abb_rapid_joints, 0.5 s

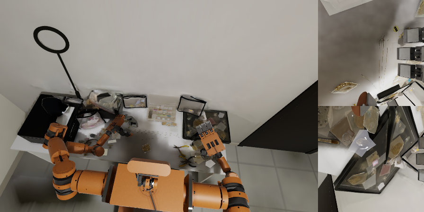R joints 71 -70 -72 -121 -78 -34 81, 397 -369 124, 17 -27 -95, -89 38 -26, 112, tips -128 -32 146, -221 -158 112, -197 -190 111, -170 -216 97. L joints -143 -48 24 96 70 -61 0, 438 214 75, -42 -66 -63, 80 7 -60, 75, tips -133 52 135, -167 137 129, -143 166 128, -116 188 103. Camera -89 -36 1356, 53 4 -85, 10 -99 2
T_ROB_R: MoveAbsJ [70.8,-70.3,-72.1,-120.9,-78.1,-33.9,80.6], vmax, fine, tool0;
T_ROB_R: g_MoveTo 112.3;
T_ROB_R: Set_thumb [-127.5,-32.4,146.3];
T_ROB_R: Set_index [-221.1,-158.3,111.6];
T_ROB_R: Set_middle [-197.2,-190.1,110.7];
T_ROB_R: Set_ring [-170.3,-216.2,96.9];
T_ROB_L: MoveAbsJ [-142.7,-48.3,23.8,96.1,70.4,-61.5,0.4], vmax, fine, tool0;
T_ROB_L: g_MoveTo 74.8;
T_ROB_L: Set_thumb [-132.7,52.4,134.6];
T_ROB_L: Set_index [-167.3,137.3,128.5];
T_ROB_L: Set_middle [-142.8,165.7,127.5];
T_ROB_L: Set_ring [-116.4,187.6,103.3];

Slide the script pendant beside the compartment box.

T_ROB_R: MoveAbsJ [71.0,-70.4,-72.4,-120.9,-78.1,-33.9,80.9], vmax, fine, tool0;
T_ROB_R: g_MoveTo 111.9;
T_ROB_R: Set_thumb [-127.9,-32.8,146.0];
T_ROB_R: Set_index [-221.1,-158.5,112.2];
T_ROB_R: Set_ring [-169.6,-215.7,97.3];
T_ROB_L: MoveAbsJ [-143.1,-48.8,23.9,95.5,70.8,-60.6,-0.1], vmax, fine, tool0;
T_ROB_L: g_MoveTo 74.4;
T_ROB_L: Set_thumb [-132.9,52.8,134.3];
T_ROB_L: Set_index [-167.0,137.1,128.6];
T_ROB_L: Set_middle [-143.4,166.2,127.3];
T_ROB_L: Set_ring [-116.4,187.6,103.6];
